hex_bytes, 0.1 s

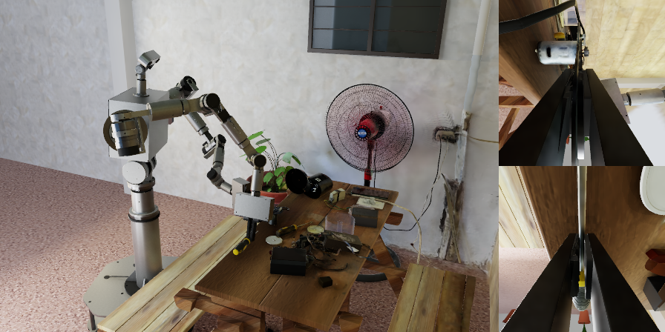R 5 841 1509, -11 96 -24, 91 0 -42, 4. L 34 810 1734, 58 -1 -81, 0 -100 1, 7. Camera 875, 0 34 94, 100 0 0

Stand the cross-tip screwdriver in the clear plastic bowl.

7E781075A80A81381EFFF800800800800800800FE7
